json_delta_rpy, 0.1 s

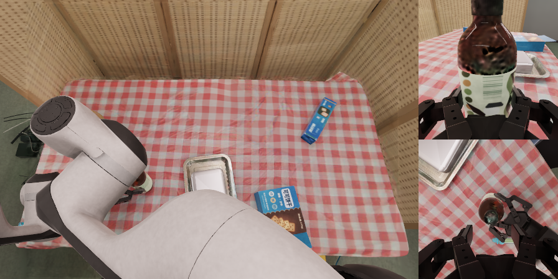R 405 212 257, 1 2 -100, -76 65 1, 55. L 400 217 81, 26 -92 -29, -96 -28 4, 61. Camera 267 -36 884, 36 2 -93, 8 -100 0

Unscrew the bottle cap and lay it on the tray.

{"right": {"rotation": {"roll": 0.1, "pitch": 0.1, "yaw": 0.2}}, "left": {"grip": 0.24}}
